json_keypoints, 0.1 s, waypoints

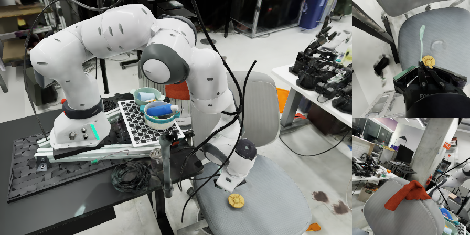R 470 -264 -59, 7 25 -97, 98 -22 1, 5. Camera 46 -797 849, 27 73 -63, 94 -35 0
{"arm": {"points": [462.3, -293.9, 56.7, 458.3, -260.9, -59.3, 482.4, -266.3, -59.0]}}

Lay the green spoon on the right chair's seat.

{"arm": {"points": [463.4, -292.6, -5.4, 460.9, -263.4, -122.2, 480.5, -267.5, -121.9]}}
